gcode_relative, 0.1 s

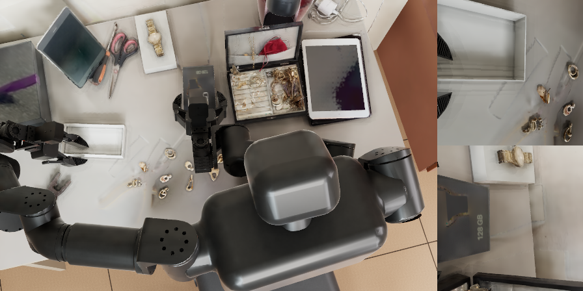R 439 73 51, 86 -19 -47, -22 -98 0, 94. L 370 427 24, -19 -59 -79, -95 31 0, 33. Camera -98 178 1497, 25 -8 -97, -29 -96 0

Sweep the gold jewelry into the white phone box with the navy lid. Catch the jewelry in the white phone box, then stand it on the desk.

T1 G91 G1 X0.4 Y0.2 Z0.1
T2 G91 G1 X-0.3 Y-0.3 Z-0.2 A0.0 B0.0 C0.0 S32.1
